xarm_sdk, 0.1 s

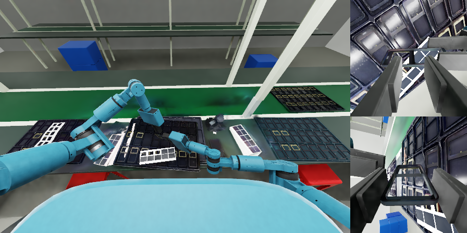R 452 48 140, 53 76 -38, -4 -42 -91, 48. L 482 99 173, -21 -29 -93, -54 -76 36, 23. Base. Head 0 48. Camera 63 2 770, 66 -1 -75, -1 -100 0
right.set_servo_cartesian([452.3, 47.6, 139.6, -112.5, -10.9, -30.2])
right.set_gripper_position(566)
left.set_servo_cartesian([482.3, 99.0, 173.1, 158.9, -0.2, -35.4])
left.set_gripper_position(276)
base.move(0.0, 0.0, 0.0)
head.move(0.0, 48.0)

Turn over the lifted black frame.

right.set_servo_cartesian([452.0, 47.8, 139.8, -113.5, -19.9, -26.4])
right.set_gripper_position(494)
left.set_servo_cartesian([483.0, 99.1, 176.0, 158.7, -0.2, -35.3])
left.set_gripper_position(278)
base.move(-0.1, 0.1, 0.0)
head.move(0.0, 47.9)
